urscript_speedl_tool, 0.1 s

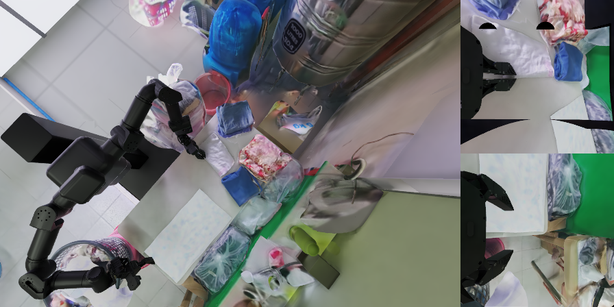R -499 1293 -588, 33 86 -39, -67 -8 -74, 107. L -188 1415 131, 46 80 -38, -76 14 -63, 9. Camera 1438, 1 99 11, 100 -1 0

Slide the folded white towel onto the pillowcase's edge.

speedl(in_tool([0.000, 0.000, 0.000, 0.00, 0.00, 0.00]), a=5) # right
rq_move(2) # right
speedl(in_tool([0.019, -0.005, -0.044, 0.00, 0.00, 0.00]), a=5) # left
rq_move(255) # left
